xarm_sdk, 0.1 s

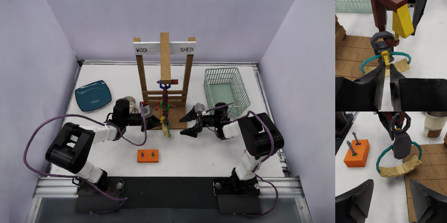R 261 -65 102, -3 100 -7, 100 2 -5, 58. L 267 44 123, 13 -97 -18, -99 -14 1, 7. Camera -165 14 956, 51 -1 -86, 0 -100 1
right.set_servo_cartesian([260.5, -65.1, 102.3, -146.8, -85.0, 58.2])
right.set_gripper_position(603)
left.set_servo_cartesian([266.9, 44.3, 122.7, 177.1, -79.4, -79.2])
left.set_gripper_position(72)

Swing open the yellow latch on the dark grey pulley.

right.set_gripper_position(605)
left.set_servo_cartesian([255.9, 43.3, 118.0, 167.2, -78.9, -75.2])
left.set_gripper_position(0)
